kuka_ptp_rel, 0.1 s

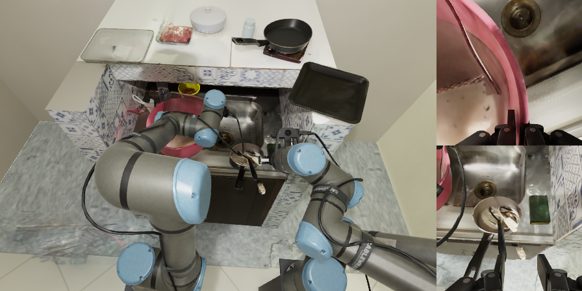R joints -27 -50 -132 -70 65 54, 351 -139 286, 52 4 -85, 8 -100 0, 40. L joints -97 -104 -110 -48 99 20, 548 121 115, 16 11 -98, -43 -89 -17, 8. Camera -106 32 1018, 57 3 -82, 7 -100 1

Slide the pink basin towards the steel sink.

R: PTP_REL {A1 0.07, A2 -0.21, A3 -0.11, A4 0.26, A5 -0.02, A6 0.10}
R: GRIP(40.2)
L: PTP_REL {A1 -0.06, A2 -0.28, A3 0.39, A4 -0.24, A5 0.08, A6 -0.53}
L: GRIP(0.1)
